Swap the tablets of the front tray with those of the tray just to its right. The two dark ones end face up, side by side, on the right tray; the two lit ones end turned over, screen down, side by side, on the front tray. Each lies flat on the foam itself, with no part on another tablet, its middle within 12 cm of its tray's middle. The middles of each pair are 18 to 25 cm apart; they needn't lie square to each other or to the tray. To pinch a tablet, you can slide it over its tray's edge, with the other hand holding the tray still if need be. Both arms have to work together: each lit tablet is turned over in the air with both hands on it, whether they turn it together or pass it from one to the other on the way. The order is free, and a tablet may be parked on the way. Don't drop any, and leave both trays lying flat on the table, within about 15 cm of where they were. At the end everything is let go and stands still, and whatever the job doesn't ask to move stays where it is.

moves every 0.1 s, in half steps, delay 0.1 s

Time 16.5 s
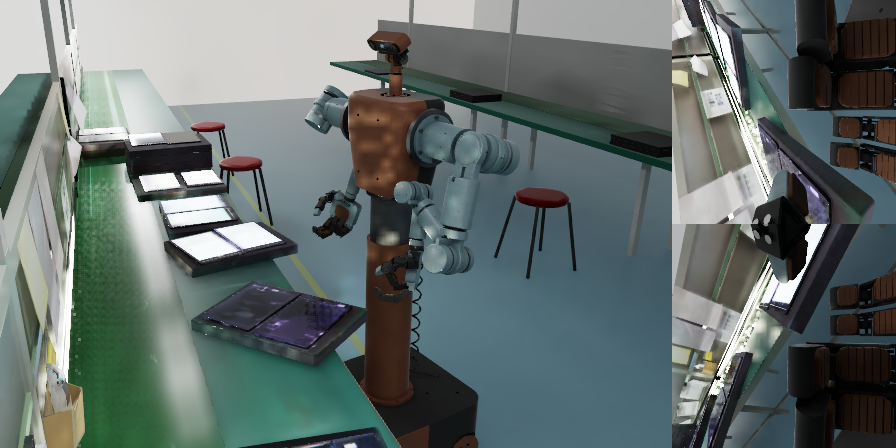C520 R481695788428500431495400505041e540639847 L527695666401500514501600507041e577665636 E500534

B518493505
B518493505
B518493505
B517494505
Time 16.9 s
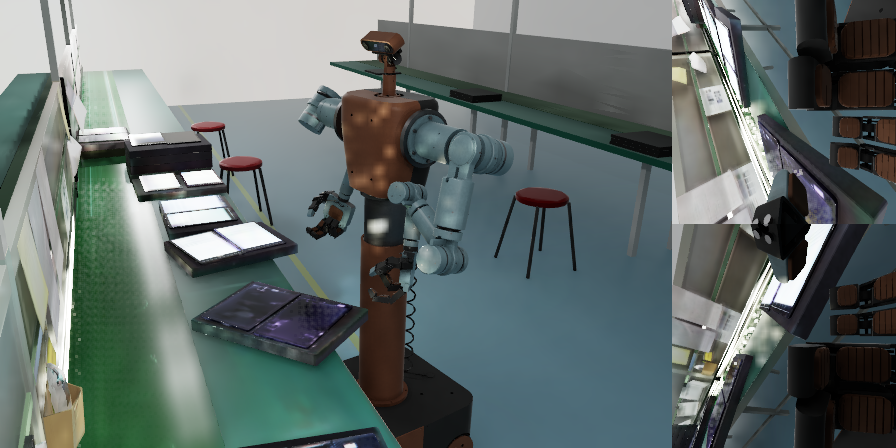C520 R475695786428500430495400505041e534639846 L523695665401500513501600507041e573665635 E500534

B517494505
B517494506
B518493505
B513494504
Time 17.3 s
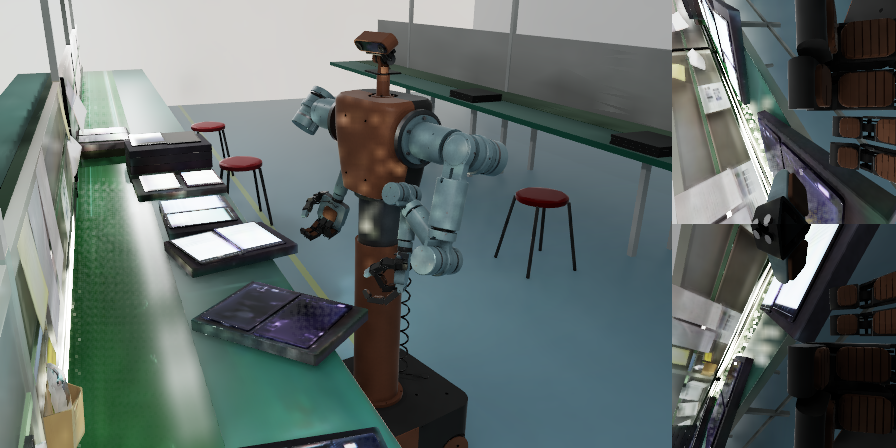C520 R470695784429500430495400505041e528639844 L519695663401500512501600507041e569665634 E500534

B509496503
hold
hold
hold
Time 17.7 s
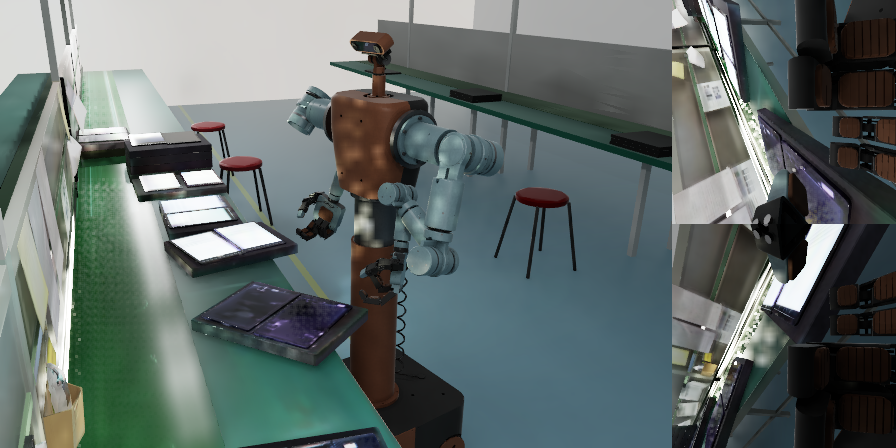C520 R468695783429500429495400505041e525640843 L517695663401500511500600507041e568665633 E500534

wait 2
R496500495 L499500494
R490500491 L498500489
R473500475 L492500468
R460500463 L487500451501498498500
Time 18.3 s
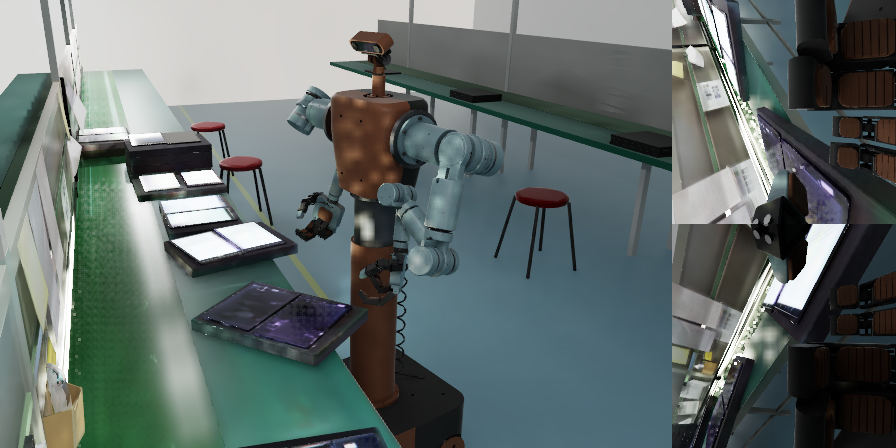C520 R466695781430501428494400504041e525642840 L516695660401500512501600507041e567663630 E500534

R459498458 L486498445e493474440
R462498455 L486498445e492470437
R465498452 L484498446
R480498472e481526471 L491500467e503484471
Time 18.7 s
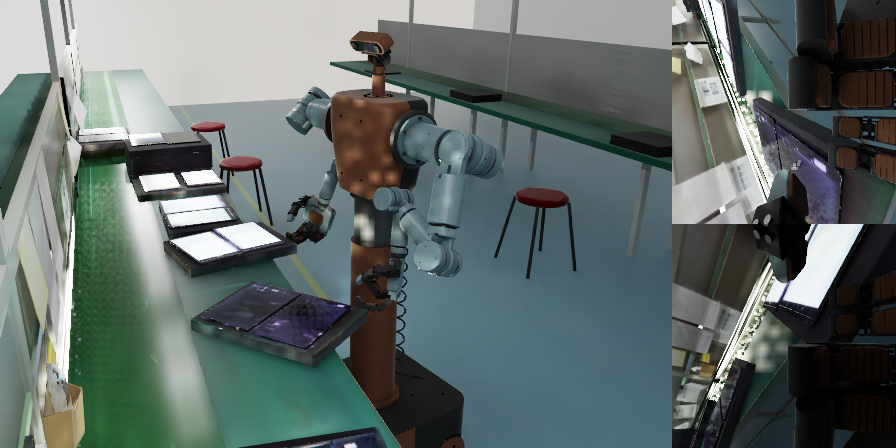C520 R458695772430501429494400504040e523649830 L514695650401501512502600508040e567660620 E500534

R492498490e477520499 L499500487e498492489
Re477516509 Le498498499
Re479514510 Le499500502
Re477514509 Le499500502
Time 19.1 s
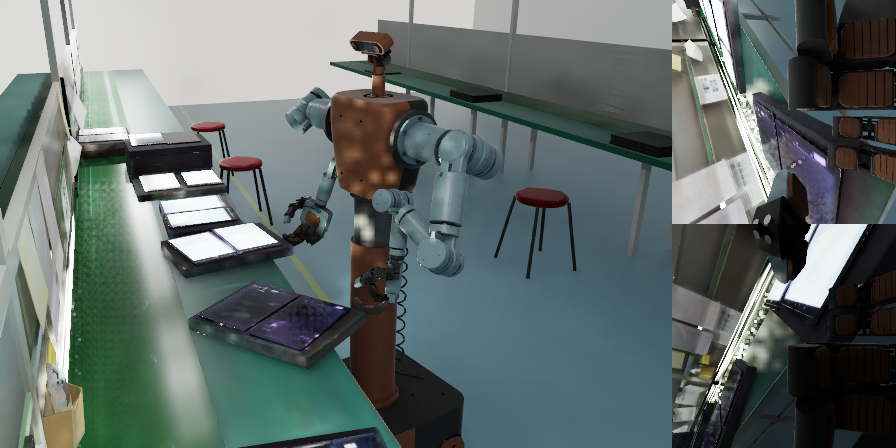C520 R457695771429501429494400504040e519654826 L513695648401500512501600508040e568658616 E500534

R486500478 L493500478
R486500478e477520480 L493500478e502486479
R493498493e473518497 L498498489e497492491
Re471518507 Le498498499
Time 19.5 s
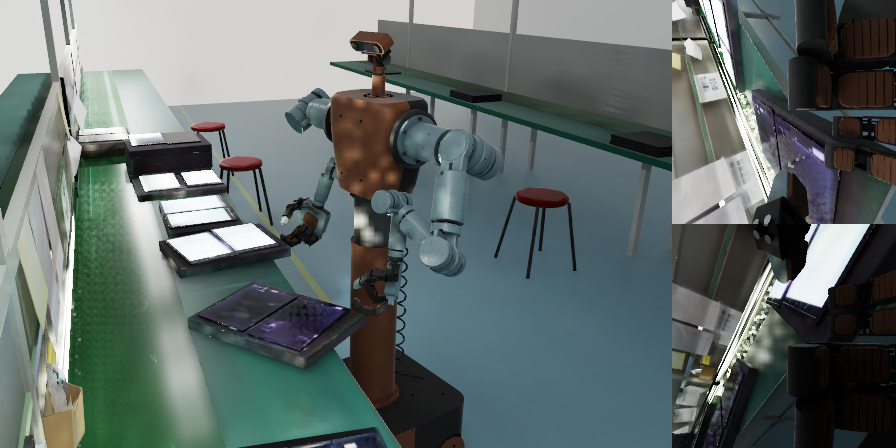C520 R455695768429501429494400505039e515657824 L512695645401500511501600508038e568656614 E500534

R494498491 L494500477
R495498489e477514494 L496500478e505486479
R498500496e473514501 L498498489e498494492
Re469514506 Le497498501
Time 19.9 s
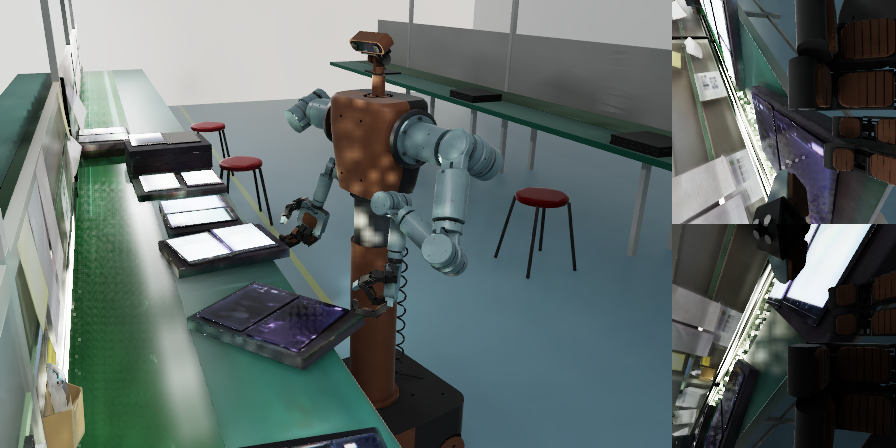C520 R454695767429500430494400505040e511659823 L511695643401500511501600508038e569655611 E500534

Re469514506 Le500500500
R496500492 L496500478
R510498499 L489500456
R525498512 L485498444
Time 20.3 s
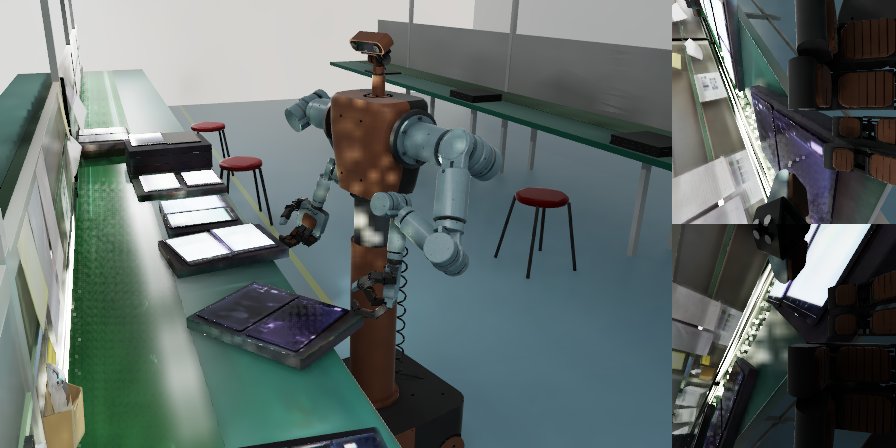C520 R454695766429500429495400506040e508661824 L510695639401500513501600509037e570652608 E500534

R524502514 L483498443
R515502510 L480500441e509458455
R507500507e509494508 L476500443e506456458
R502500504e508494506 L474498439497498501505
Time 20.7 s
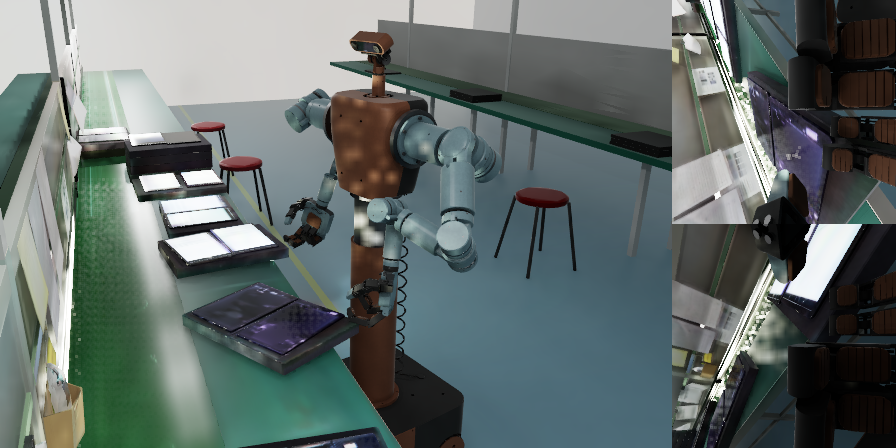C520 R458695767430500428495400505041e510659825 L506695628401501512502600508035e573645600 E500534

L477498441497498501505
L478498444500498500505
L487498462500498500505
L496498478499498502505
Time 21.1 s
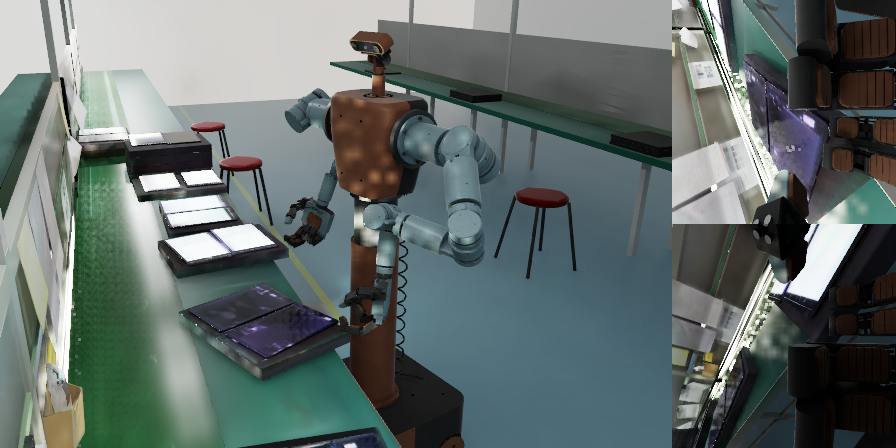C520 R458695767430500429494400505041e512658826 L502695618401500512501600508036e576640595 E500534

L512500501
L526500515
L522500515
L512500511
